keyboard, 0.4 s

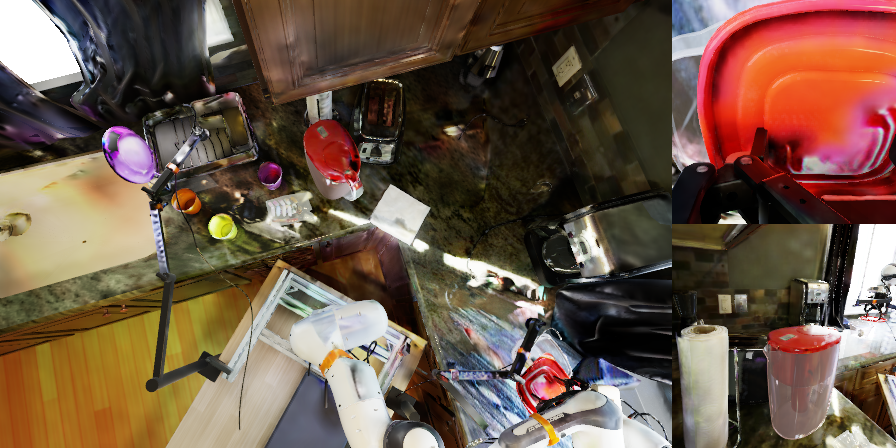R 601 1219 -220, -20 95 24, -82 -3 -57, 79. Camera 1354, 1 98 20, 100 -1 0

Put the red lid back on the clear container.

> d8 f8 w29 x11
